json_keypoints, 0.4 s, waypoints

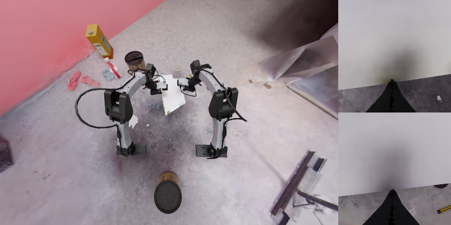R 458 -102 226, 0 39 -92, 100 4 2, 0. L 425 89 233, -2 -41 -91, -100 -6 5, 0. Camera 64 0 907, 29 2 -96, 2 -100 -2
{"right": {"points": [458.1, -149.2, 336.8, 448.3, -102.4, 226.3, 468.3, -101.6, 226.7]}, "left": {"points": [427.4, 138.6, 342.7, 414.9, 88.6, 233.8, 434.9, 89.7, 232.9]}}

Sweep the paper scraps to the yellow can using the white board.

{"right": {"points": [447.8, -127.3, 323.7, 432.0, -69.7, 219.2, 451.9, -67.8, 219.1]}, "left": {"points": [430.0, 127.3, 325.5, 427.9, 65.3, 222.3, 447.9, 65.6, 223.7]}}
